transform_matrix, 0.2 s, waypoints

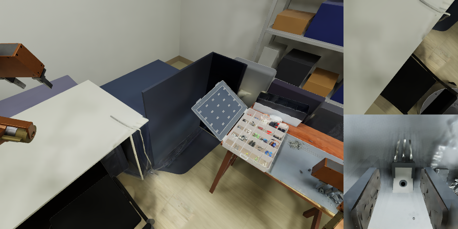R 426 -637 15, 1 0 -100, -59 -80 0, 27. L 606 457 408, 34 -2 -94, -1 -100 2, 84. Base. Camera 163 -3 728, 70 1 -72, 1 -100 0
right matrix: 0.805 -0.594 0.007 0.426 -0.594 -0.805 -0.005 -0.637 0.008 0.000 -1.000 0.015; gripper: 0.027
left matrix: 0.941 -0.011 0.337 0.606 -0.004 -1.000 -0.021 0.457 0.337 0.018 -0.941 0.408; gripper: 0.084
base: 0.000 0.000 0.000

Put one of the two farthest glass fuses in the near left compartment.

right matrix: 0.804 -0.595 0.007 0.426 -0.595 -0.804 -0.006 -0.637 0.009 0.001 -1.000 0.010
base: 0.000 0.000 0.001
